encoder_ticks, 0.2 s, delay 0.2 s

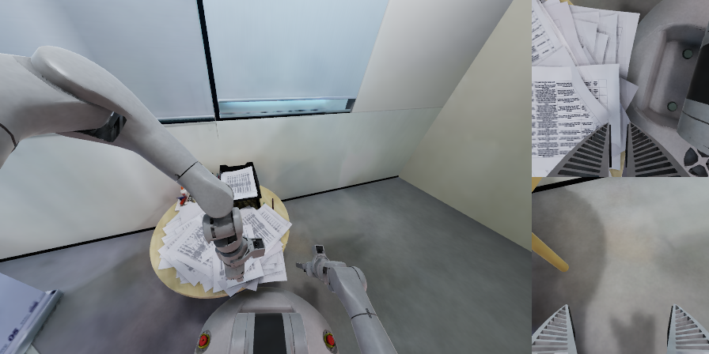R joints -67 1 1 -102 0 -55 0, 425 -227 -89, 49 0 -87, -2 -100 -1, 119. L joints -61 24 143 -131 -112 35 29, 294 105 125, 7 -2 -100, -96 -27 -6, 19. Base. Camera 47 24 756, 82 -2 -58, -1 -100 2
1281,2061,2054,892,2047,1422,2044,119,1351,2321,3678,555,774,2450,2374,19,0,0,2048

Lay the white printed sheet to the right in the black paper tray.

1281,2061,2054,892,2047,1422,2044,119,1352,2322,3679,544,770,2442,2367,20,0,0,2048
